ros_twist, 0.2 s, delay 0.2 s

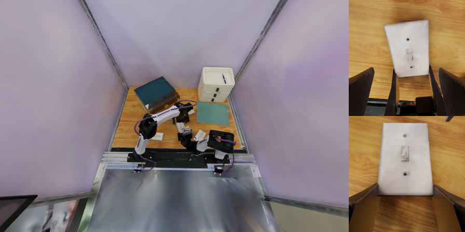R 213 -42 24, 91 26 -33, 28 -96 1, 69. L 277 -17 94, 26 1 -96, 16 -99 3, 85. Camera -158 25 954, 50 1 -86, 2 -100 0

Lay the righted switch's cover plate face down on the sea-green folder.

right_twist: {linear: {x: 0.000, y: 0.000, z: 0.000}, angular: {x: 0.00, y: 0.00, z: 0.00}}
right_gripper: {position: 0.056}
left_twist: {linear: {x: -0.002, y: -0.002, z: -0.041}, angular: {x: 0.02, y: 0.00, z: 0.06}}
left_gripper: {position: 0.085}
